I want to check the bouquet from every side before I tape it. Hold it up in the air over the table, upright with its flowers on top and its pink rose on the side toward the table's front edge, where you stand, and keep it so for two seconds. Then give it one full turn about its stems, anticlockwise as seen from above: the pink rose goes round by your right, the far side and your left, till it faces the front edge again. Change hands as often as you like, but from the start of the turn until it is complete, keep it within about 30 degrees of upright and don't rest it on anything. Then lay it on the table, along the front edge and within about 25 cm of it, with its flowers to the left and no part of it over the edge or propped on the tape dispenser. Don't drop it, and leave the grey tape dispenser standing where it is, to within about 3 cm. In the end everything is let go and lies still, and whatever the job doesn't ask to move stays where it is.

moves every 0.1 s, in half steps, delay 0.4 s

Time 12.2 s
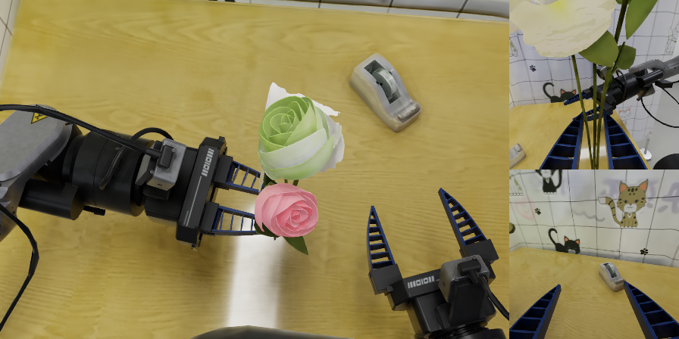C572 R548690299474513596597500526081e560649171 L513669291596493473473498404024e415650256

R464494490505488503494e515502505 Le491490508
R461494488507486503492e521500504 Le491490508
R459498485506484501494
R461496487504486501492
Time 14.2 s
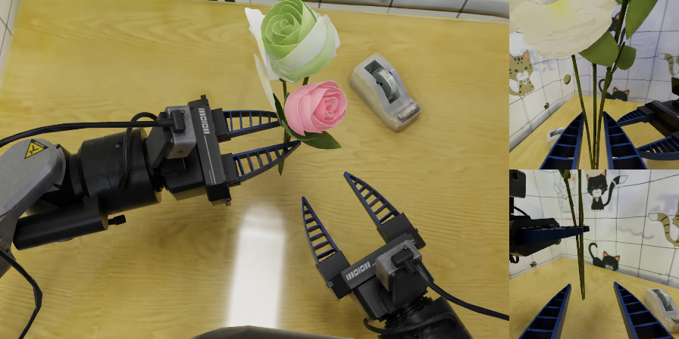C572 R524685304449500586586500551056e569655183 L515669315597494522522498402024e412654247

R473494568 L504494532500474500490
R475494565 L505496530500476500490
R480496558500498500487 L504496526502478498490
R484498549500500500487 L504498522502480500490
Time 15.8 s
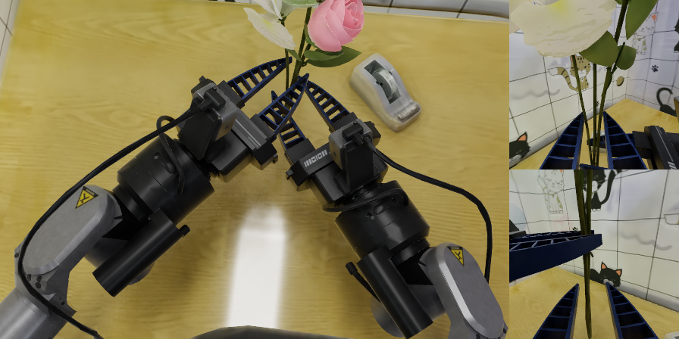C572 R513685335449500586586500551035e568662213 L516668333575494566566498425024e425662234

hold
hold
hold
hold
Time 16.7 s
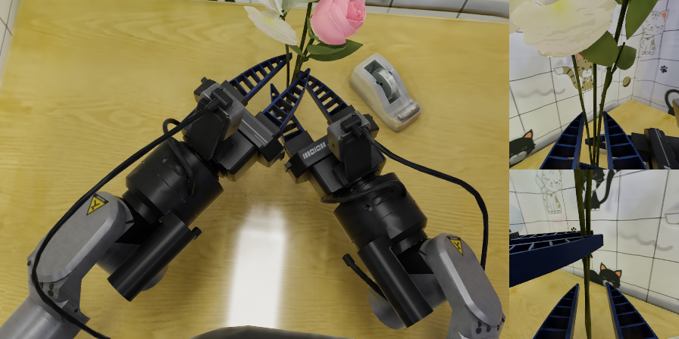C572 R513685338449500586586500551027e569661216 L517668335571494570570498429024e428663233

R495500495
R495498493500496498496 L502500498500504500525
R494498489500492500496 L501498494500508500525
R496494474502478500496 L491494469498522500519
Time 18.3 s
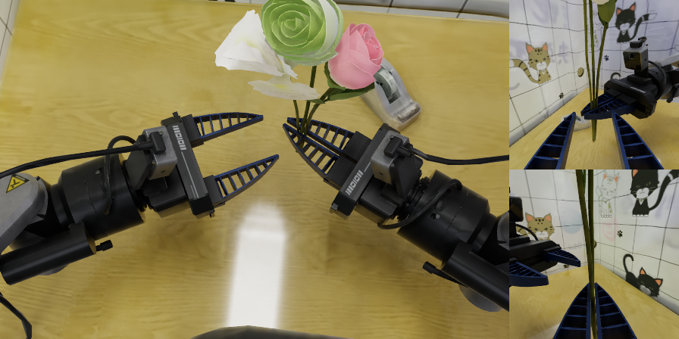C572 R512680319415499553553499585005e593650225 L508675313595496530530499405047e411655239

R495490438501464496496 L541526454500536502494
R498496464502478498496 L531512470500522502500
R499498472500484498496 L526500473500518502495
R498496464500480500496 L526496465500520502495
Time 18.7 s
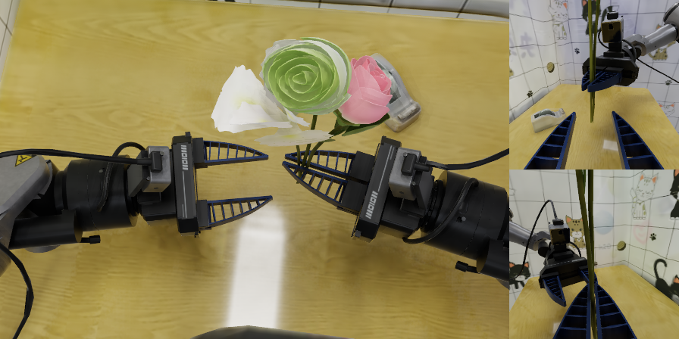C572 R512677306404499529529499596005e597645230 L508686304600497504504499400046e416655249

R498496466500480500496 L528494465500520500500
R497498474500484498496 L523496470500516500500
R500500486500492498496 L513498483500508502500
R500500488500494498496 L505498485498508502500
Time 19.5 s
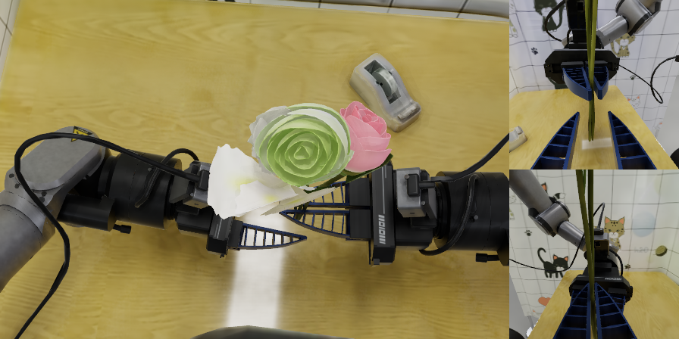C572 R510675293400500502502498600005e598642236 L519687292597499478478500403037e424654258

R498500490500496498496 L502498487500506500500e496490513
R498500490500494500496 L500498490500506500500e497488515
R500500490 L499502492498506502500
R498500490500496500496 L499500492500504502500
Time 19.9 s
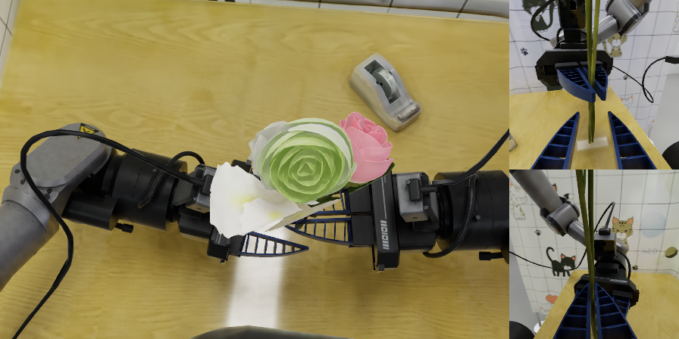C572 R510674290400500496496498600005e598641238 L520686289596499472472500404037e425653260

R499500492 L499500494
R499502496 L498502498
Re505492507 L496504499
Re505492507 L496504499
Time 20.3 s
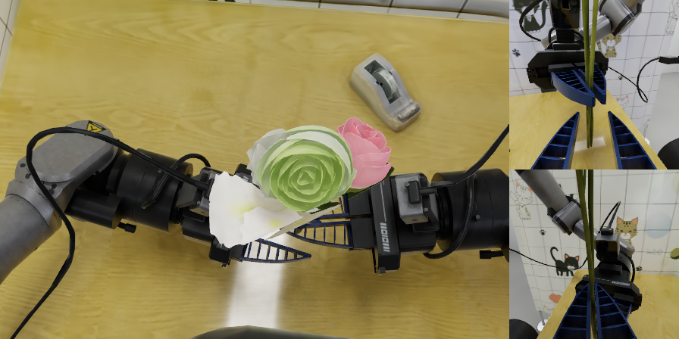C572 R510674288400500493493498600005e598641238 L521686286595499468468500405037e425652262

R502504498 L496504501
L496502501
hold
hold
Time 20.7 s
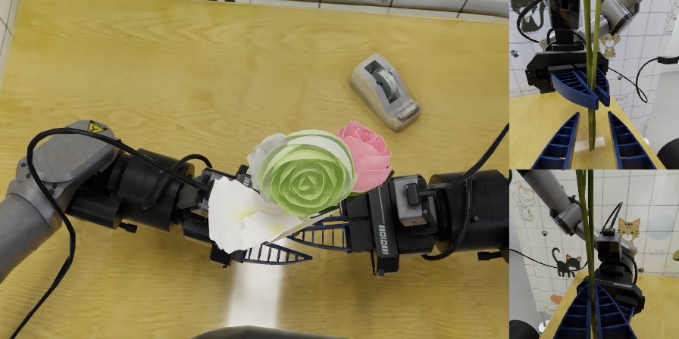C572 R510674287400499492492498600005e598640239 L521686286595499468468501405037e425652262

hold
hold
hold
hold
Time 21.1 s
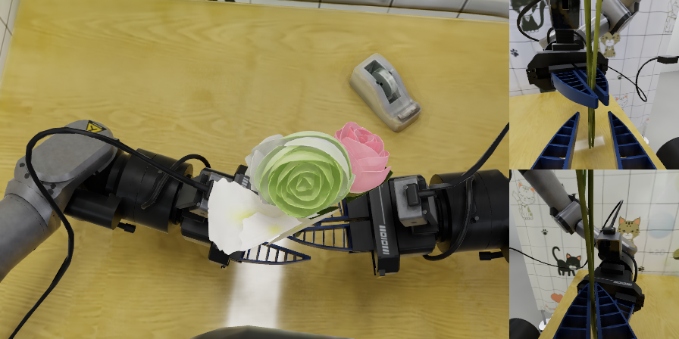C572 R510674287400500492492498600005e599640239 L521686286595500468468500405037e424652262

L498500502500502500463
L496500503500502500463
L501498504500500500478
L500498502500500498493
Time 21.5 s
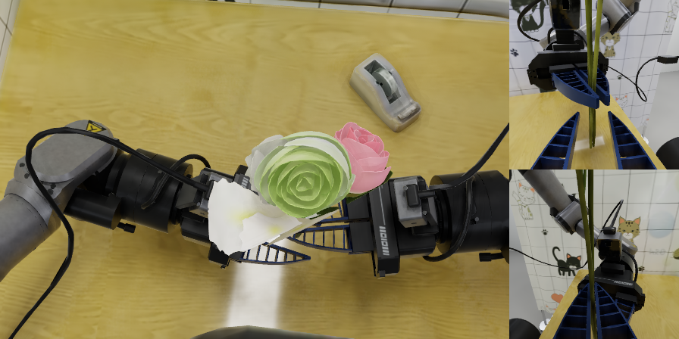C572 R510674287400500492492498600005e599640239 L521686286595500468468500405037e424652262

L500498502500500498493
L500498500500500500493
R501502508500504500536 L501500508500496500493
R502504514500506498536e506494501 L502502514500492498493
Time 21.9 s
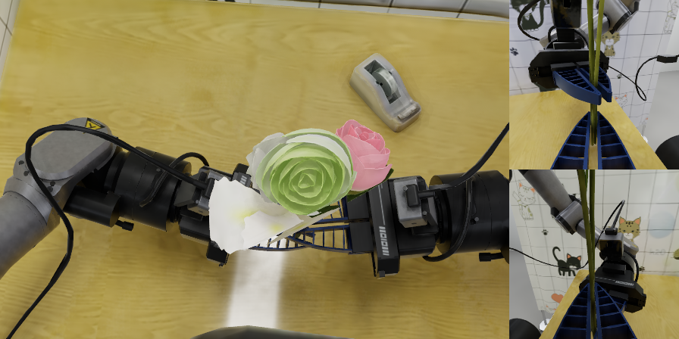C572 R510674287400500492492498600005e599640239 L520686287594500467467500406008e424652262

R505508538498520500526e508498490 L505506540498478498493e493502495
R508514557498532500508 L509510561498466498493e491506485
R509516561498538500500 L507516564496464501493
R509514563498538500500 L509512565496464499493
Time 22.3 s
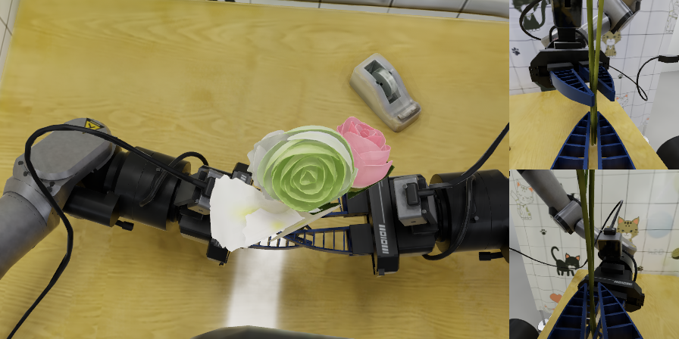C572 R510674288400500494494498600023e599640239 L520686287595500469469500405008e424652262

R509514563498536500500 L509510565498464498493
R509512563498536500500 L509510565496464501493
R505512562498536502500 L507510564496464501493
R502512560498536502500 L503510562496462499493
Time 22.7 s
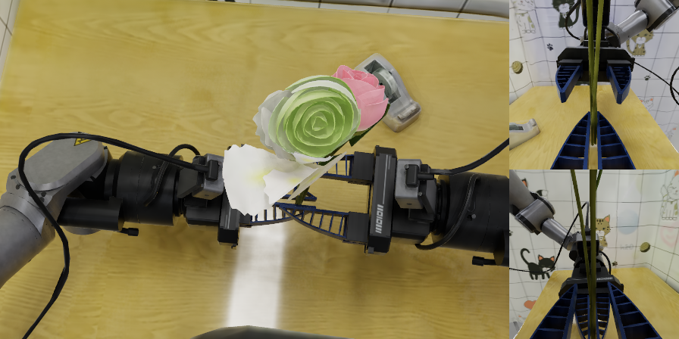C572 R512677301401501517517498599039e600641235 L522689300600500492492498400008e423653258

R498512557498538502500 L498512559496462499493
R496510558500538502500 L496512558496464501493
R493512552499536504500 L492510556498464500493
R494510546499532504500 L490508548498466498493
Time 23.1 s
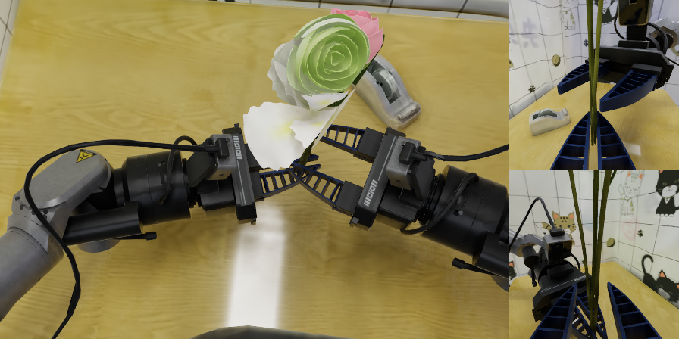C572 R514680315410501543543499590039e598645230 L523692314598501519519496402008e425657253

R495506527498522502500 L493506530498478498493
R496504523498520502495 L494504525498482500493
R498506523500520502495 L495506527498478500493
R495506519500518502500 L498504523500480498493
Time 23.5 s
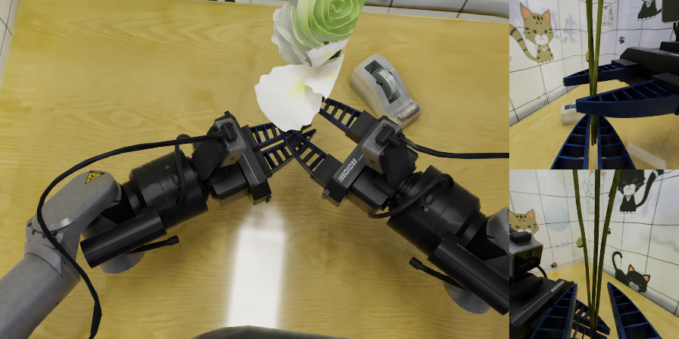C572 R513682327424501566566499576039e591651225 L522694326590502544544495410008e428660246

R499508516498516502500 L497504517500484498493
R497504509498510502500 L496504513498492500493
R499504508498508502500 L497504509498492500493
R502504510500510500500 L498502511500490500493
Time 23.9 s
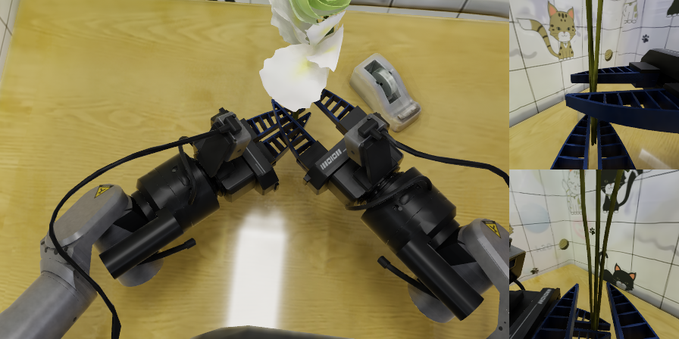C572 R513683333435501576576499565036e583656221 L521696332582503557557494418008e432663242

R501506508500510500500 L500502510500490498493
R501506506498510502500 L498504511500490500493
R499504508498510502500 L498506511500490500493
R499506508498510500500 L497504509500490500493
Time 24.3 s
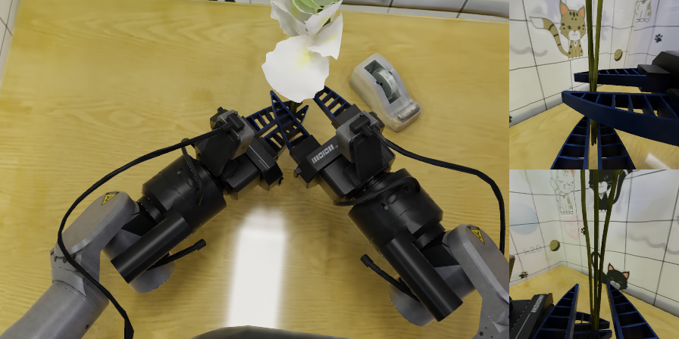C572 R513684336441500581581499559035e578658219 L520697334577503563563494423008e436664239

R501504504500506500500 L499502506e502500500
Le495498505
hold
hold
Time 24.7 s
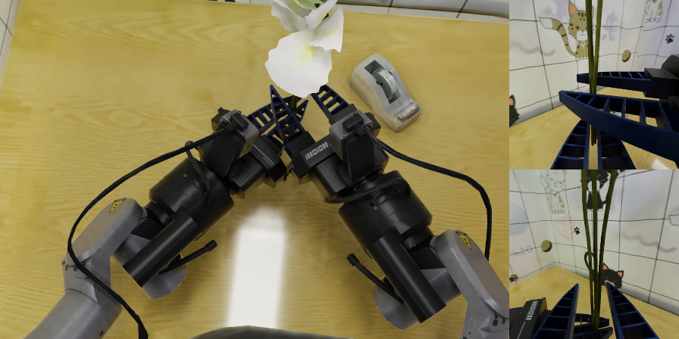C572 R513685337447501585585500553035e574660218 L520697336573503569569494428008e440665237

hold
hold
hold
hold
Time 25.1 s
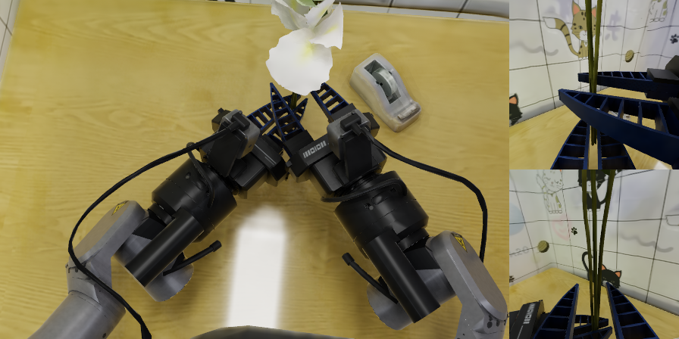C572 R513685338448500586586500552035e572660217 L520697337571503570570494429008e440665237

R500500502500500500465
R501500504500500500465
R501498506500500500479
R499498504500500500489
R501498504500500500489
R501498504500500500489
R500496500500496502490 L501500494500504500533
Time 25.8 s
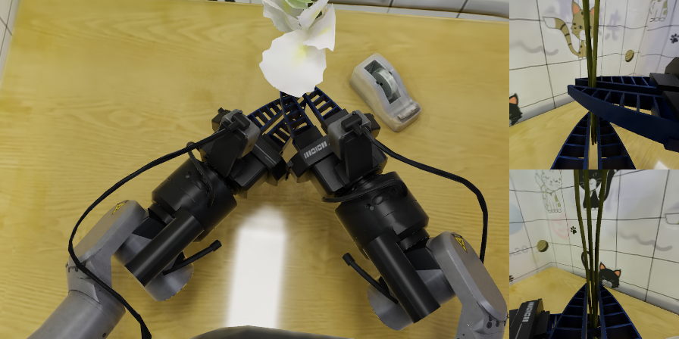C572 R513686338449501586586500551012e572660217 L520697337571503570570494429008e440665237

R499496496500492502490 L500498490500508500533
R500490478500478500490 L504492477502522500524e451486535
R500488464500466500490 L508484464502534500505e436476552
R504486455504462497490 L509488456503540504500
R504486451504460499490 L511486449504540501500
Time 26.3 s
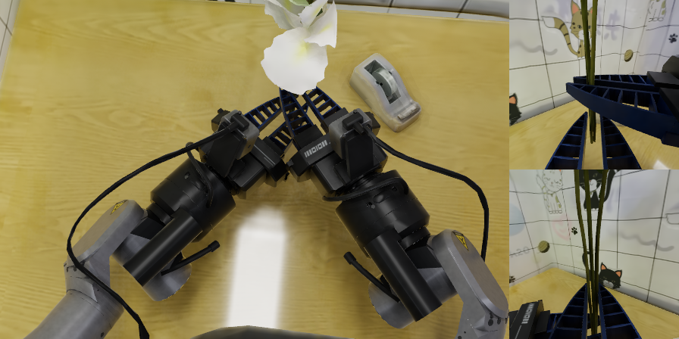C572 R513685338447500585585501553011e574660218 L520698336573503569569494428025e438664238

R507490446502462500490 L511488447504538501500
R507490446502462498490 L510490443502538502500
R504490440502462498490 L508488440502538502500
R503488438504462497490 L503488438504538501500
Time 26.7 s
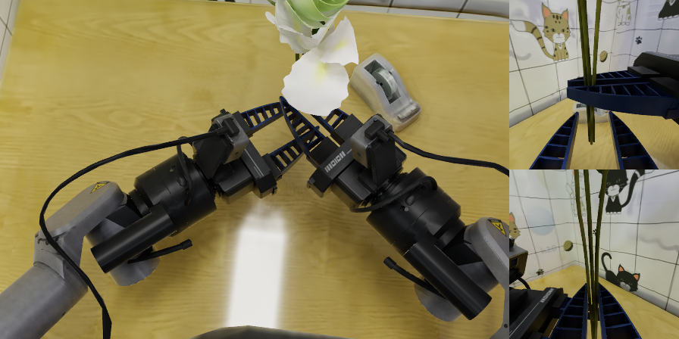C572 R513682330428499570570501572011e586654223 L522695328587502549549494413039e428660247

R497490436504462499490 L499490437504538501500
R495490436502464500490 L495490436502538502500
R493488434502464500490 L493488434502538500500
R493488436502464498490 L491490437502536500500
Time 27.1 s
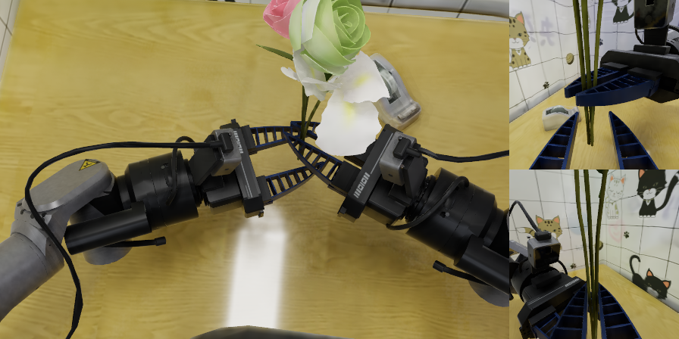C572 R513680317412497547547500588011e595648228 L523692315597501523523496403039e422655255

R496494464502478498490 L493496463502520502500
R497494470502482500490 L495496470502518500495
R497494462500478500490 L495492462500522500495
R496494464500480498490 L498492464500520500500
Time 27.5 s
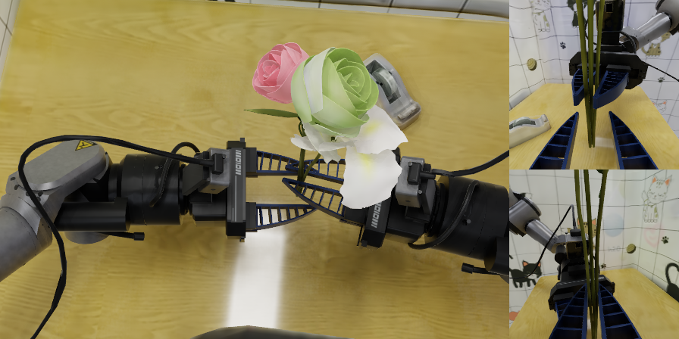C572 R512677302402496521521498598011e598644233 L522689301600500495495498400039e421651261

R498494476502486498490 L497494472502514500500e505500503
R498494478502486500490 L497498480502512500500
R499496482500488500490 L499494482500510498500
R498498486500490500490 L499496484500508500500
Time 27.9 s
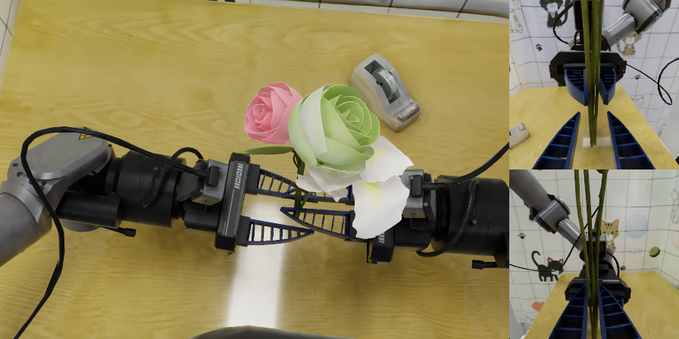C572 R511676294400496506506498600011e598642237 L521688293598500480480499402035e422649264

R498496486500492500490 L500498486500508500500
R496496490500494500490 L498498490500508500500
R498496488500494500490 L501498492
R498496490500494500490 L502498489500506500500
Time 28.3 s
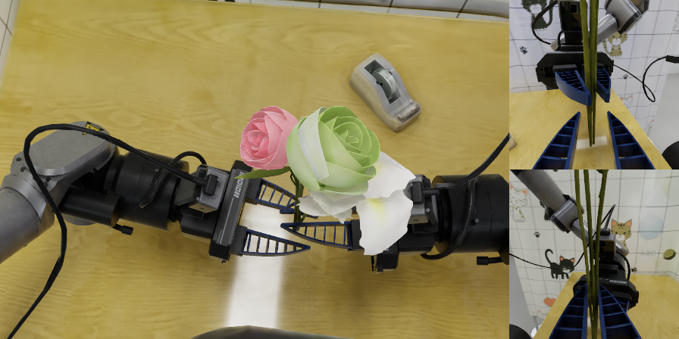C572 R511675290400497497497497600011e598641239 L520687289596500472472499404035e423649265

R498498490500494500490 L500498488500506500500
R499498492 L501498492
R499498496e506490509 L501498494
Re504490510
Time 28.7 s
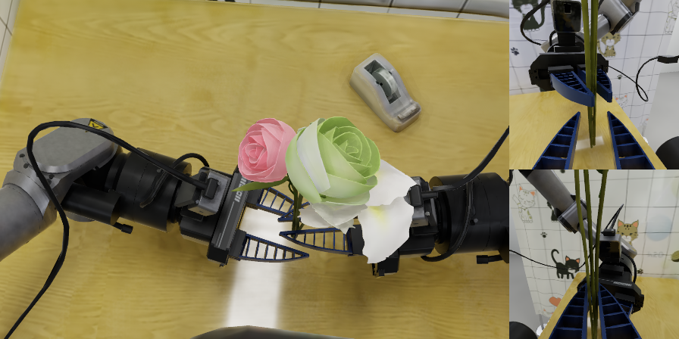C572 R510674287400496492492497600011e597640240 L520686286594500467467500406035e423649266

hold
hold
hold
hold
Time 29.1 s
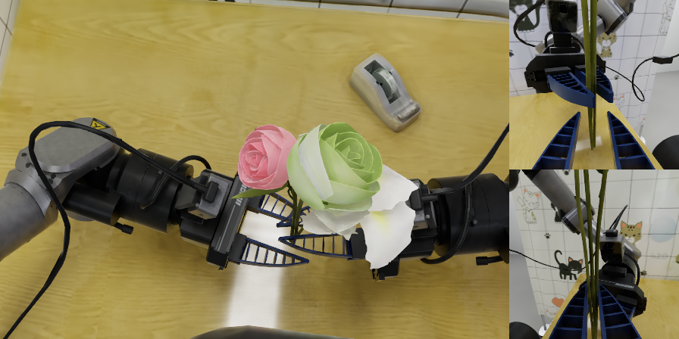C572 R510674286401496490490497600011e598640241 L520686285594499465465500406035e423648266

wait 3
L496500503500502500465
L494500503500502500465
L498500502502500500480
L500498500502500500494
L498498502500500500494
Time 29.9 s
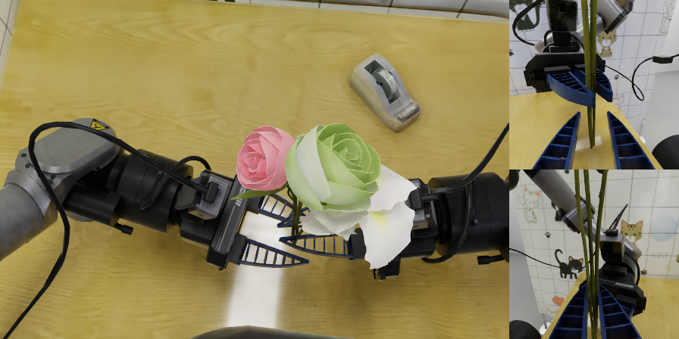C572 R510674286401497490490497599011e598639241 L520686285594500465465499406027e423648266

L498498502500500498494
R501502508500502500530 L499500508500496498494
R500504514500506498530e505494503 L503502516500492500494
R503508540500522498522e510498488 L507506541500478500494
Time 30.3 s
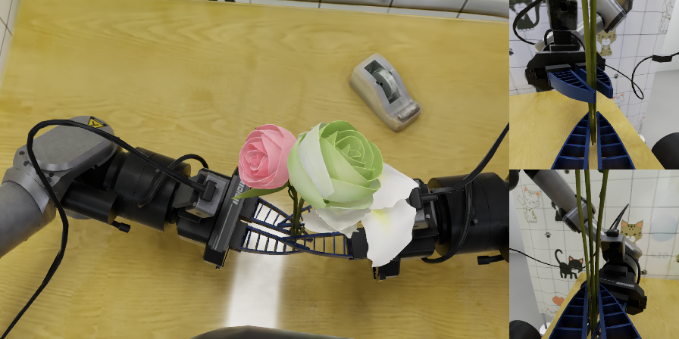C572 R510674286401497490490497599011e598639241 L519686285594500465465500406007e423648266

R508514559500534498505 L509508563500466498494
R511514565498538500500 L508510572498462498494
R510512567498538500500 L512510571498460498494
R508512568498538498500 L514508569499460496494
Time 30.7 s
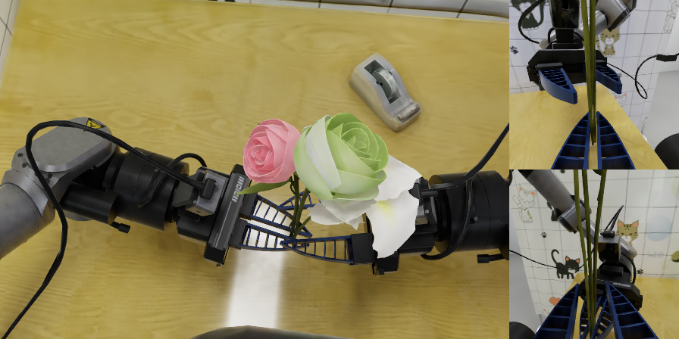C572 R510674289400497495495497600036e598639241 L520687288595500470470500405007e423649265

R507512566498538500500 L511510565497462496494
R505510564498538502500 L509510565498462498494
R503512564498538500500 L507508566498462498494
R499512561498538500500 L501508565498462498494
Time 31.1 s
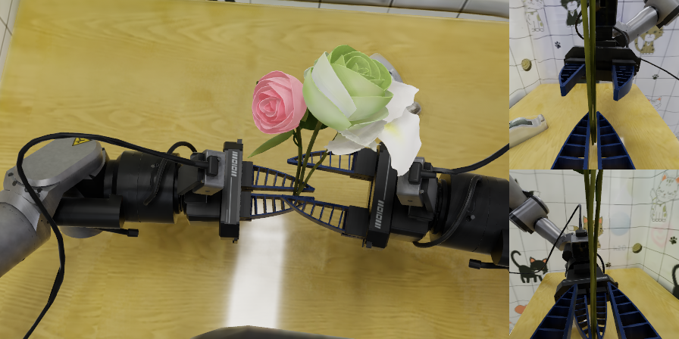C572 R512677304403499523523498597039e600641236 L521690303600500498498499400007e422652260

R495512554498534502500 L498508557500464498494
R493506532498522502500 L498504535500478498494
R497506527498520502496 L499502529498482498494
R497506531498522502500 L496504533500478498494
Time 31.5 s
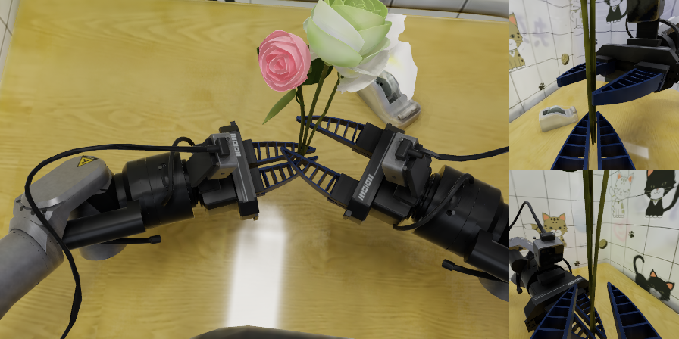C572 R514680319413500549549498587039e597645230 L523693317597501526526498403007e424656254

R494506525498520502500 L497502527500480498494
R496504521498516500500 L496504523498484498494
R497506517498514500500 L498500521500486498494
R498504513500512502500 L499500516500488498494
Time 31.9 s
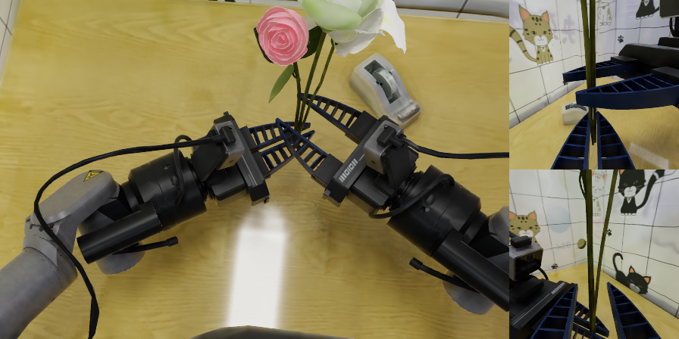C572 R513682327423500564564498577037e592650226 L522695326590501543543498410007e427659249

R498504511500510502500 L498502513500490498494
R500506510498508500500 L498500513500490498494
R499506508498508500500 L498500511500490498494
R499504508500508500500 L498500511500492498494
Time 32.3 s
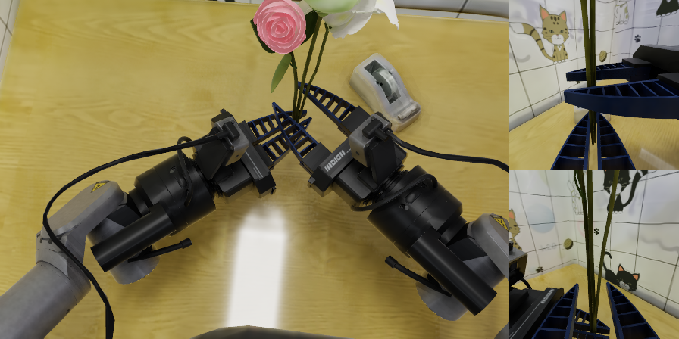C572 R513683332431500573573499569036e587654224 L521696330585501553553498415007e430661246

R497502509500508502500 L500500510500492498494
R499502506 L499500508
R500504500
R502504500
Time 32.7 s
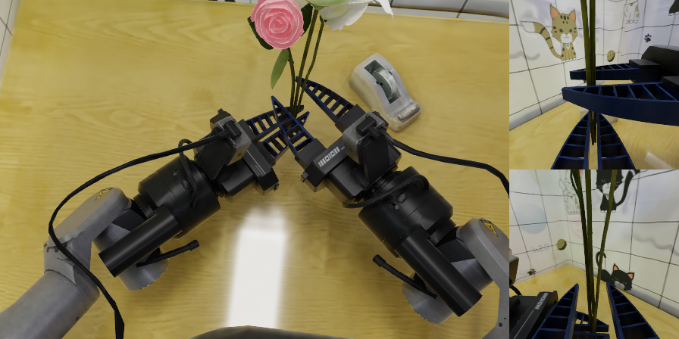C572 R513684334436500577577499564036e584656222 L520697332581500558558497419007e433662243

R502504500
hold
hold
hold
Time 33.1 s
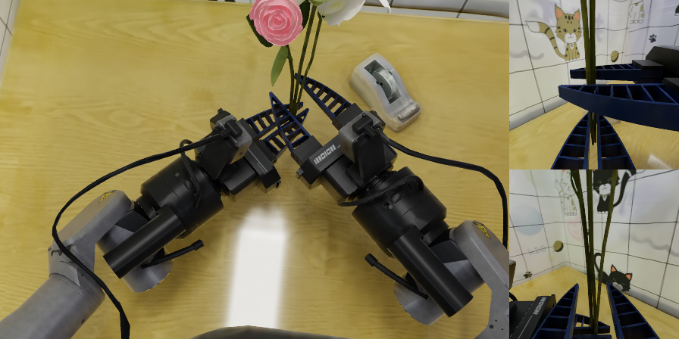C572 R512684335438500578578500562036e582657222 L520697333580500560560497420007e434663243

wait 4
R498500500500500500464
R498500502500500500464
R499500504500500500479
R499500504500500498488
R498500502500500498488
R500500502500500500488
